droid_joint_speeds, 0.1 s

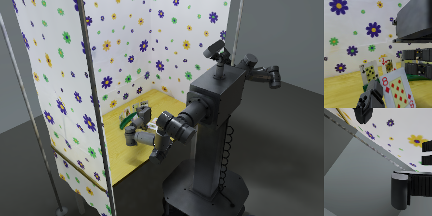R joints -157 40 -64 128 27 75 151, 339 -504 421, 94 -1 -33, -33 -1 -94, 124, tips -60 -29 152, -103 -169 146, -78 -190 142, -6 -90 64. L joints -104 -101 -100 66 -66 -79 5, 550 78 112, 92 19 -34, 27 -94 22, 59, tips -57 76 133, -70 147 128, -43 162 129, -11 105 33. Camera -549 1265 1280, 49 -67 -56, -81 -59 0

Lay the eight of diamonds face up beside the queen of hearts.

[0.00, 0.00, 0.00, 0.00, 0.00, 0.00, 0.00, 0.00, 0.000, 0.000, 0.000, 0.000, 0.000, 0.000, 0.000, 0.000, 0.000, 0.000, 0.000, 0.000, 0.34, -0.14, 0.05, 0.67, 0.13, -0.43, -1.21, 0.55, 0.000, 0.000, 0.000, 0.000, 0.000, 0.000, 0.000, 0.000, 0.000, 0.000, 0.000, 0.000]
